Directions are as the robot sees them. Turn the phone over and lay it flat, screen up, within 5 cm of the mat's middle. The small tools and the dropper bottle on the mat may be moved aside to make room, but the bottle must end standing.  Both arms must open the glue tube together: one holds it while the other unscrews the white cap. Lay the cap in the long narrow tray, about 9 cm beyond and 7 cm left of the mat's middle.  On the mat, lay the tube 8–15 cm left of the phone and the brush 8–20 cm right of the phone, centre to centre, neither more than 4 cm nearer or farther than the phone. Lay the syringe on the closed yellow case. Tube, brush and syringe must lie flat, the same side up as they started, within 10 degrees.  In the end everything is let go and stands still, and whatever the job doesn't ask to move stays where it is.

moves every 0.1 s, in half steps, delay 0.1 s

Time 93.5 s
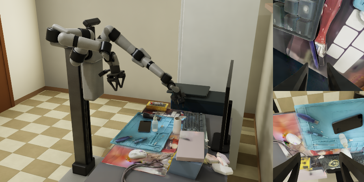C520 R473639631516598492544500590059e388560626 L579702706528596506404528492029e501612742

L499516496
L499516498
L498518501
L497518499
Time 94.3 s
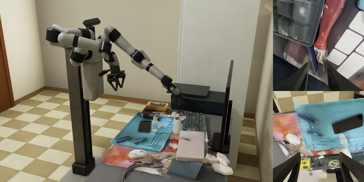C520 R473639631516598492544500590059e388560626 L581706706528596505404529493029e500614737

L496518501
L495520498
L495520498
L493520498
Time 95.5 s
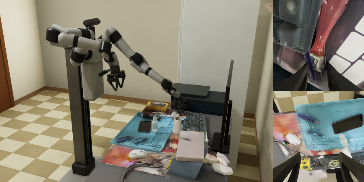C520 R473639631516598492544500590059e388560626 L581712707528596506404528492029e499619735

L495512493
L500500500500500500500
L500500500
hold
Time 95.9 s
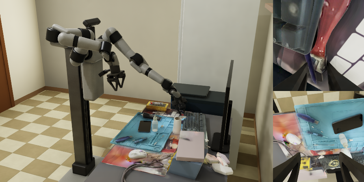C520 R473639631516598492544500590059e388560626 L582711706527596506404528493030e499620735

hold
L497504499
L497504499
L497504499
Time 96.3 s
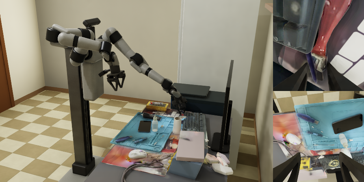C520 R473639631516598492544500590059e388560626 L582712707527596507404528493030e499620735

hold
hold
L500500500500500500471
L500500500500500500471
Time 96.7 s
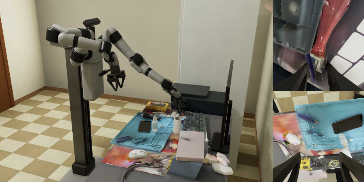C520 R473639631516598492544500590059e388560626 L582712707527596506404528493018e499620735

L500500500500500500483
L500500500500500500483
L500500500500500500483
L499498509
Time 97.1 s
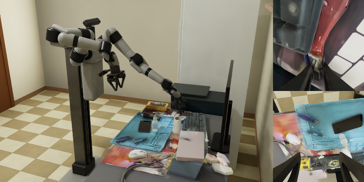C520 R473639631516598492544500590059e388560626 L582712707527596506404528493018e499619735

L496498518
L500494534
L505494549
L508490550503496497490
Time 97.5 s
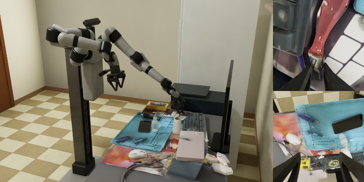C520 R473639631516598492544500590059e388560626 L579712707526597504404526493018e500616737

L507488542
L507476538
L507466536
L506446534505498496490
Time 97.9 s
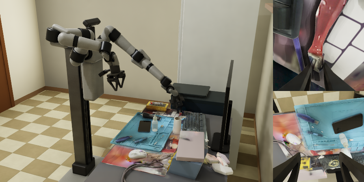C520 R473639631516598492544500590059e388560626 L577709711525597503404525493018e501612744

L505432530504498494490
L501426521502506495490
L499428520502514495490
L485442518502522495490
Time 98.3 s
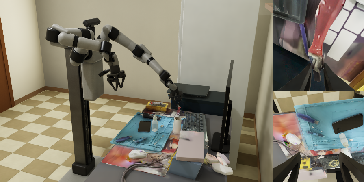C520 R473639631516598492544500590059e388560626 L574698712526596502404526499018e503604755

L478452514502528495490
L469456509502534495490
L469454503502536495490
L470452500502534493490
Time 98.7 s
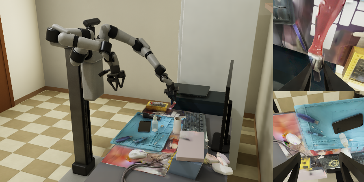C520 R473639631516598492544500590059e388560626 L566690712527596497406527522018e502595766

L470454500502534493490
L470456500501536496490
L471456502501536496490
L469454503502534495490
